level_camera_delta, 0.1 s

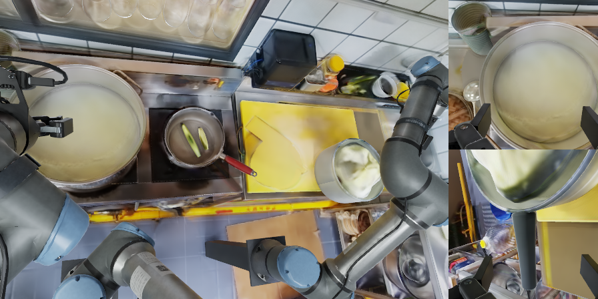R 1032 816 327, -6 77 -64, 3 64 77, 87. L -197 589 209, -6 87 49, 100 1 9, 88. Camera 1036, 30 91 29, 95 -31 0

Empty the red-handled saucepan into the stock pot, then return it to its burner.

R522521481496496509500
